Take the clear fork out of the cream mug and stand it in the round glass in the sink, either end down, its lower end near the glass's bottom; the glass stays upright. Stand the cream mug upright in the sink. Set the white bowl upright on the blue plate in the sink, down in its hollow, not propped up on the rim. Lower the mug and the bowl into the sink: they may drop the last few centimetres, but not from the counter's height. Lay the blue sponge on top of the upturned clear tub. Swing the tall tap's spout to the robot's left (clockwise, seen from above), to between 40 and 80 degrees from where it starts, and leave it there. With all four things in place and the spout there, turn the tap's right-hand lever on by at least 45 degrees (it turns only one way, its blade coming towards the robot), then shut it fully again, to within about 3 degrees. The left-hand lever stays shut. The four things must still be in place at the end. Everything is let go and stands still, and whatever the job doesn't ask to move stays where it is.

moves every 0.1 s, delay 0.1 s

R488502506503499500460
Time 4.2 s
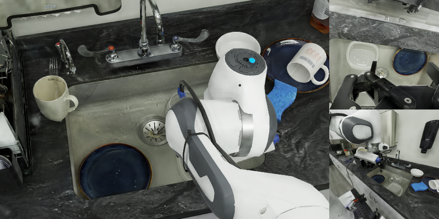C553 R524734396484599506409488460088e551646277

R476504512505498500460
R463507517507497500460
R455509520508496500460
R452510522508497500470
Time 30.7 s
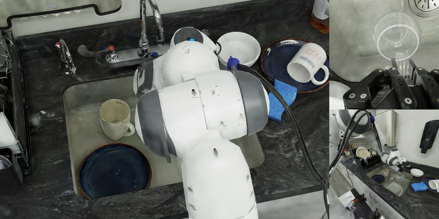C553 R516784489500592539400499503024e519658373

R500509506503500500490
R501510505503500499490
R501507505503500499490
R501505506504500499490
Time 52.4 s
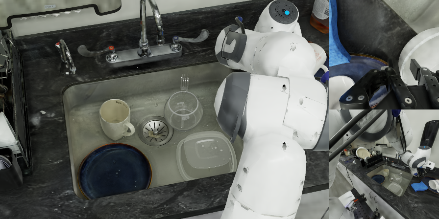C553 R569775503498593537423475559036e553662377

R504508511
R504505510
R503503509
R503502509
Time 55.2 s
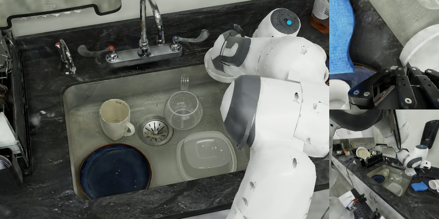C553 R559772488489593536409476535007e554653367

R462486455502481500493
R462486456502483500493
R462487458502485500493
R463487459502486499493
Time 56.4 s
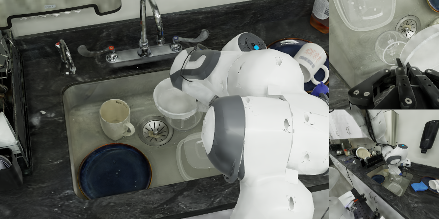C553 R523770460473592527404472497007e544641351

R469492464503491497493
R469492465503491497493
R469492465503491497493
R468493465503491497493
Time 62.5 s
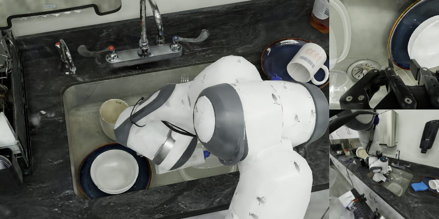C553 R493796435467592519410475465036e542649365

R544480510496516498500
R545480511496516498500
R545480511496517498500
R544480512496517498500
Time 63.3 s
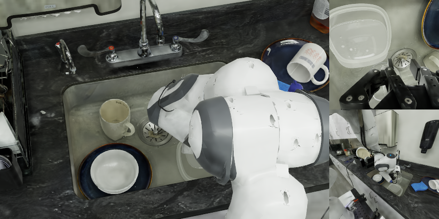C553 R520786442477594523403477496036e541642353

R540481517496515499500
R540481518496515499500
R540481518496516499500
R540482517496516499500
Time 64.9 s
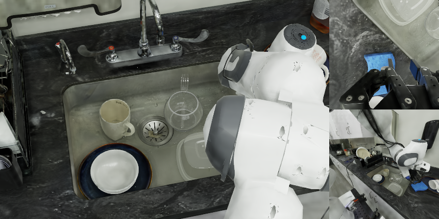C553 R570764459495597523418482555036e546640348

R526500516496509498500
R525500515496509498500
R523501514496508498500
R521502513496507498500
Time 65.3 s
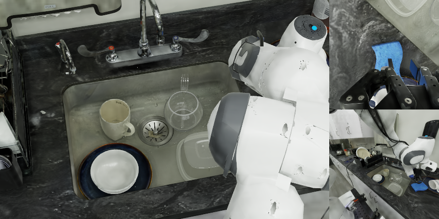C553 R575762461497597522422483560036e547641349

R518503512496506498500
R516504511497506498500
R515504511497505498500
R514504510497505498500
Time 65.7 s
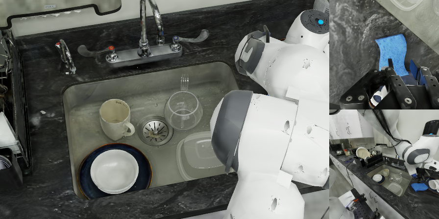C553 R579760463498598522425484565036e548642351

R514504510497505498500
R514504509497504498500
R511505508497503498500
R509506507497502498500
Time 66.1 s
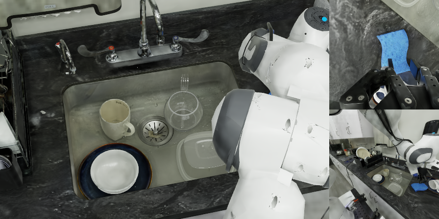C553 R582759464499598521427484567036e548642351

R507507507497502498500
R506507506497502498500
R506507506497502498500
R506507506497502498500
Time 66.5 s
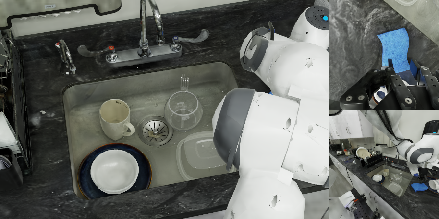C553 R582760464499598521428485568036e549643352

R505506506497501499500
R503505505
R502503503
hold
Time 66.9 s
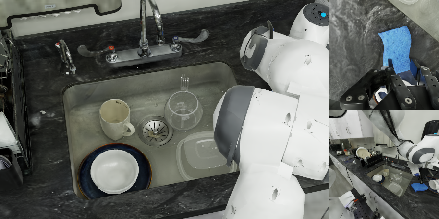C553 R583762466500598518428487569036e549644354

hold
R499498499
R499498498
R499498498
R499498498
R499498498
R499498498
R499498498
R499498498
R499506499501500499540
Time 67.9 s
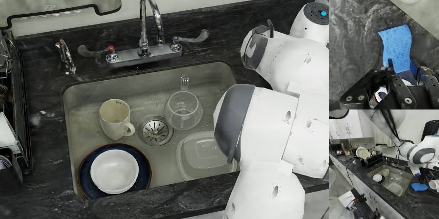C553 R584762466500598518428487569036e549644355

R499515501502501498540
R499523502502501497540
R500530504503501496539
R501534506503501496529
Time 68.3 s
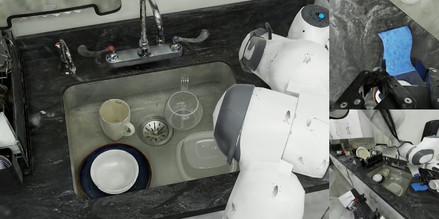C553 R583765466502598519428488569067e549645356

R502536507503502496520
R503528507503502497510
R503525507503501497500
R503522507503501497500
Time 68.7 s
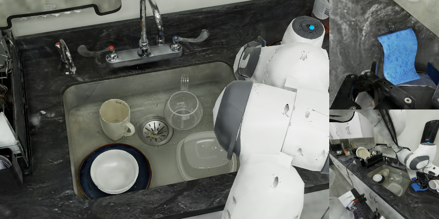C553 R583772466504598520429489569087e550647360

R503521506503501497500
R503518505503501497500
R502517505502501497500
R502516504502501497500
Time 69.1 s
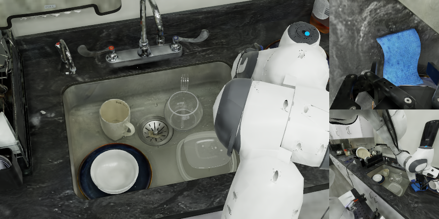C553 R583776467506598521429490570087e550648362

R502515505503501498500
R502516505503501498500
R503517504503501498500
R503515504502501498500
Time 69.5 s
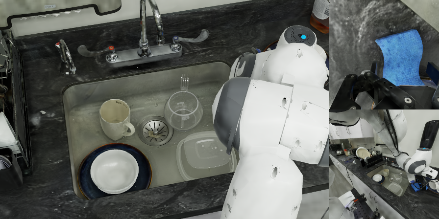C553 R583779468507597521429490570087e550649364

R502512503
R502508503
R502506504
R502506504
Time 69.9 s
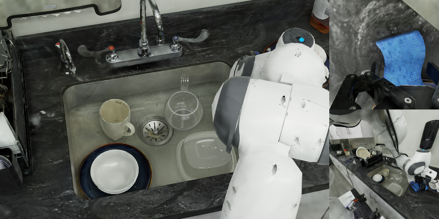C553 R583780468508597521429491570087e550650365

R502506504
R502506503
R501505501
R500503500
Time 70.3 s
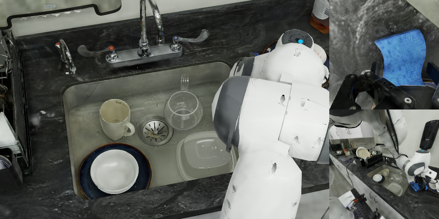C553 R583781469509597523429490570087e550651365

hold
hold
hold
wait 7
R500498499500500500460
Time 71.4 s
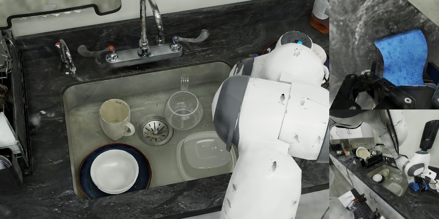C553 R583782469509597523430490570087e550651366

R500498499500500500460
R500498499500500500460
R500498499500500500460
R499499499500500500460
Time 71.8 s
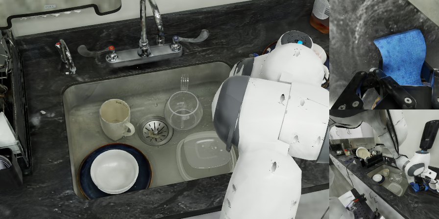C553 R584781469509597523430490570067e550651366

R499499499500500500460
R494487497500499500460
R488475495499498500490
R477472488498494500490
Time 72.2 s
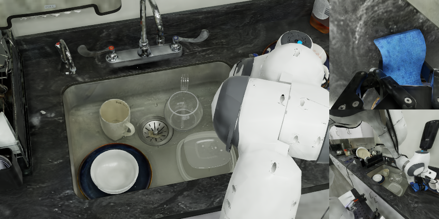C553 R583780469509597524429490570067e549649364

R467473481496490500490
R460483475495487501490
R457491471494484501490
R456497470494482501490
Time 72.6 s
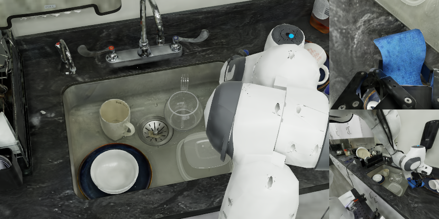C553 R573774464507597521423492563067e546645358

R456500470494481500490
R457500470494480500490
R457499471494480500490
R457500472493479500490
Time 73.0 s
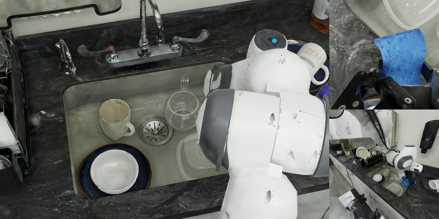C553 R560775456504598517413495550067e543642353

R458502473493479500490
R458508475493477500490
R459513477493476500490
R463521482493475500490
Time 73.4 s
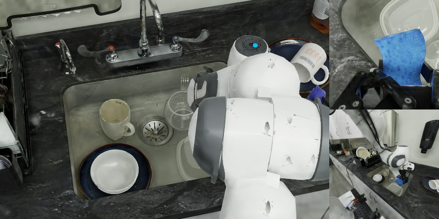C553 R548777448502599511405498532067e540641350

R466527486493475500490
R472534492493477501490
R476540498493478501490
R483540502494482501490
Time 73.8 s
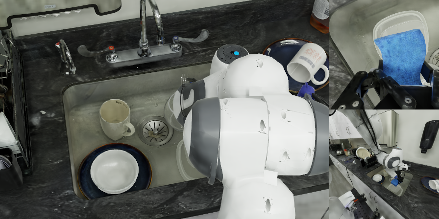C553 R539784442501600505401500511067e539642353

R487538507496486501490
R490534512498489501490
R491532514499491501490
R493524514499493501490
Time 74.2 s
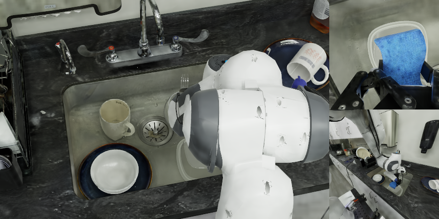C553 R536794440501600501400501501067e539645359

R494523514500494501490
R496521514500495501490
R497521514500495502490
R497517513500496502490
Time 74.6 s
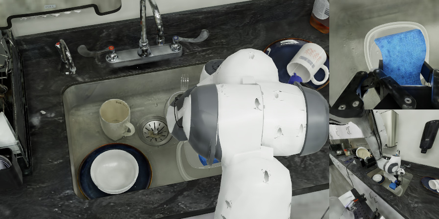C553 R535799440501600500400501498067e539648363

R498516513501497501490
R498515513501497501490
R499515513501497501490
R499516513
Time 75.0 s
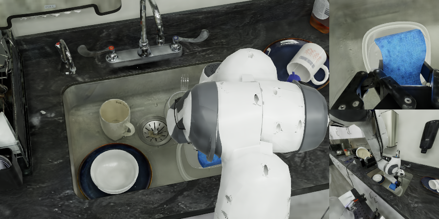C553 R534801440501600500400501497066e539649365

R499516513
R500514512
R500512512
R500509512
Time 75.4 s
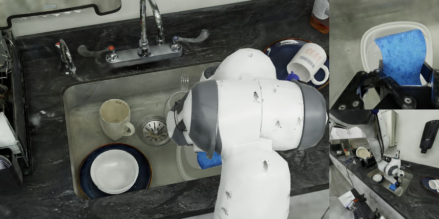C553 R534804440500600500400500496066e539651367

R500507512
R500506512
R500506512
R500506511
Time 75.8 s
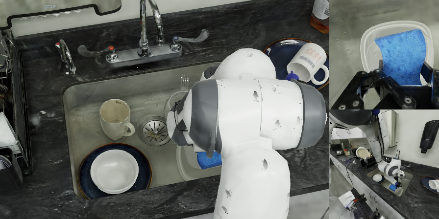C553 R534804441500600500400500496066e539651368

R500505507
R499504504
hold
hold
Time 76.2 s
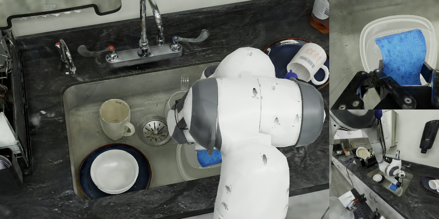C553 R534806443500600500400500494066e539653370

R500498499
R500498499
R500498499
R500498499
R500498499
R500498499
R500498499
R500498499
R500497499500500500522
R500497499500500500522
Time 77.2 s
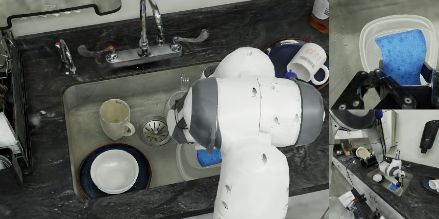C553 R534806443500600500400500494066e539653370

R500497499500500500522
R500497498500500500514
R499483498500500500505
R499470497
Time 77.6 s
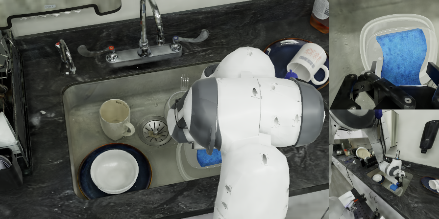C553 R534805444500600501400500494087e539652369

R497453501502499500500
R495441504504498501500
R492440510508497502500
R490445514511496502500
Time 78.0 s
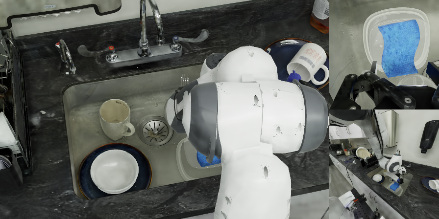C553 R534794448499600506400500494087e539648363

R490454516513496502500
R490461519514496502500
R491465522515495503500
R492467524516495503500
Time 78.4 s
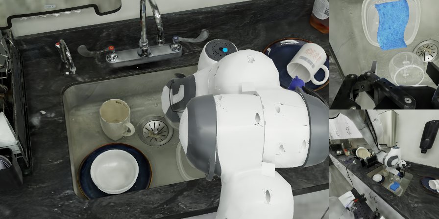C553 R529777456496598521401498489087e537642353

R492467526516495503500
R492466526516495502500
R492466526516495502500
R491465527517495502500
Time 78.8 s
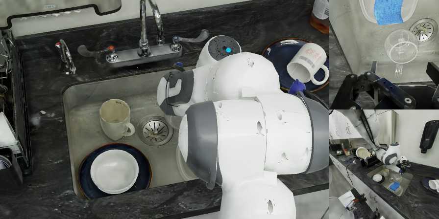C553 R526766465491592537401497484087e537640350

R492465527517495502500
R492466527517495502500
R492466528516495501500
R492465531516495501500
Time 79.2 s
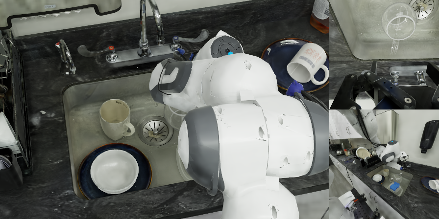C553 R523756473486584552402498479087e537640348

R491465535514496502500
R490466538512496502500
R490469543509497502500
R489473546507498502500
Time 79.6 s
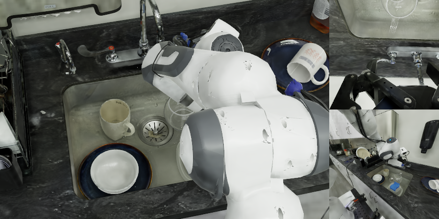C553 R520746479484577561403500475087e537639348

R483479544504499502500
R477485541
R468494526
R462500513
